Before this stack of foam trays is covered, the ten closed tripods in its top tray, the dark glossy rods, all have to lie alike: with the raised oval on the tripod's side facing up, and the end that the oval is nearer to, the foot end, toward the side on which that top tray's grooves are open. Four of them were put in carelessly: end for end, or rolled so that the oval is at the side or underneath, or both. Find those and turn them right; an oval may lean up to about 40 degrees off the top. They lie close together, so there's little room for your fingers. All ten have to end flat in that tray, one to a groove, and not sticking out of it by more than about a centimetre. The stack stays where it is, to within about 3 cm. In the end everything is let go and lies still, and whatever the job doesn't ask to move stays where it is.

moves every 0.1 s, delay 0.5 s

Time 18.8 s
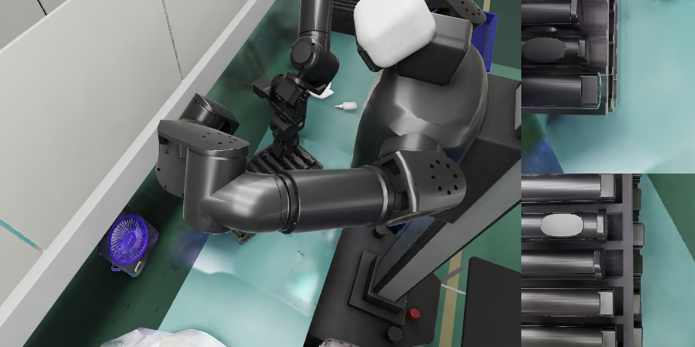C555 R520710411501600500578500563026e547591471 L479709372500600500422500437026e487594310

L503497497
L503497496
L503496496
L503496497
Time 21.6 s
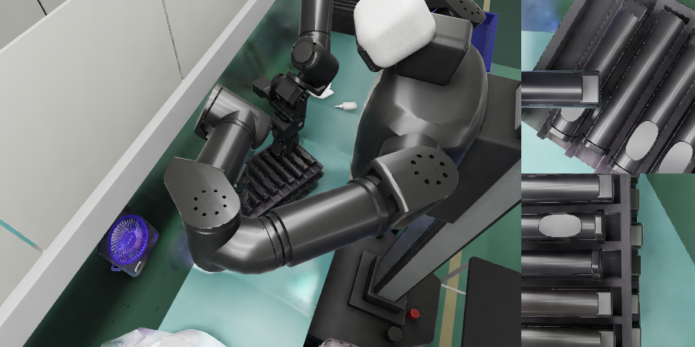C555 R520710411500600500578500562026e547593473 L482706366499600499596501471026e486610302

L486496489495442501490e507481481
L488499487495463501490e505490486
L496502491498490500490
hold
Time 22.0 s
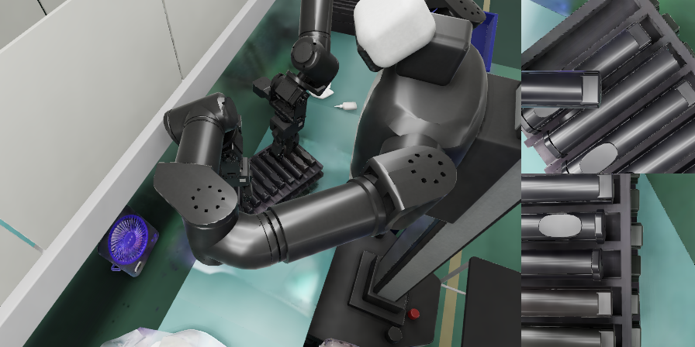C555 R520710411500600500578500562026e547593473 L486706371502600504598498517025e486610303

hold
hold
hold
hold
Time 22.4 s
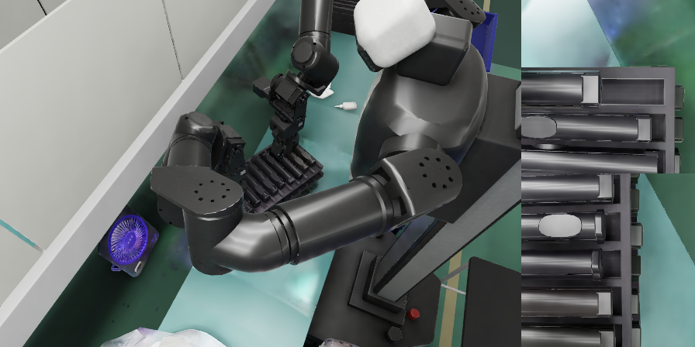C555 R520710411500600500578500562026e547593473 L482705368500600500578500563025e487605300

R498501499 L498503504
R497502498 L495508507
R496502497 L493511509
R496502496 L493511509
R496503496 L493511508
R497503496 L493511508
R497502496 L494510507
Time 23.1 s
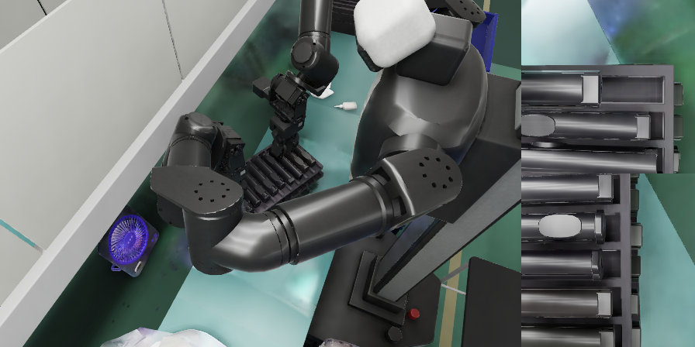C555 R519710411500600500578500562026e547593473 L482706369500600500578500563025e487606301

R496502496 L495510508
R496503497 L494510508
R497502497 L495509507
R497502497e498508500 L497509503
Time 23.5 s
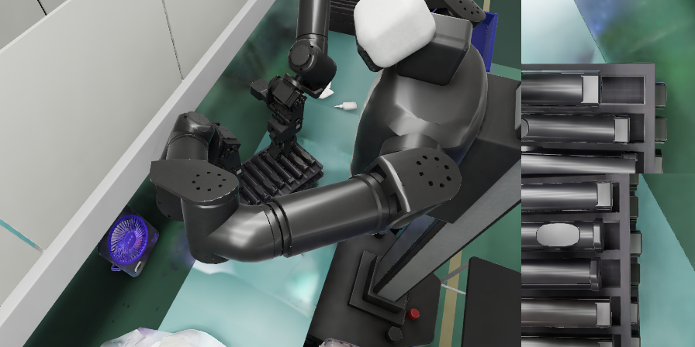C555 R518711410500600500578500562026e546594471 L479710372500600500578500563025e485607305

R497502496e498509501 L499510501
R498502497 L500508500
R498502498 L500507501
R497502498 L500507501
